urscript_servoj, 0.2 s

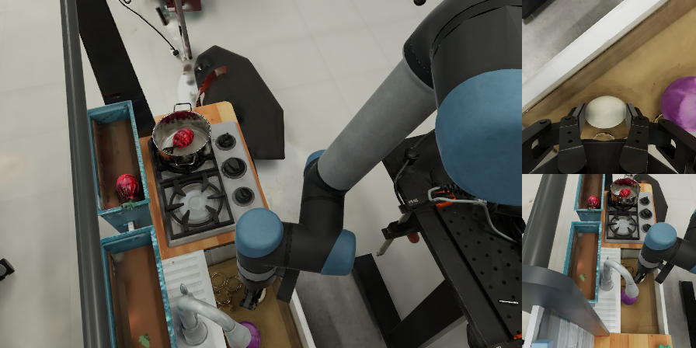R joints -203 -29 100 -162 -90 -169, 605 -113 50, 1 0 -100, 57 82 1, 45. Camera 671 174 952, -14 -53 -84, -97 25 0
servoj([-3.5486, -0.5011, 1.7499, -2.8287, -1.5673, -2.9464])
rq_move(121)

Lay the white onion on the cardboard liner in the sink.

servoj([-3.5499, -0.4891, 1.7421, -2.8358, -1.5675, -2.9506])
rq_move(223)
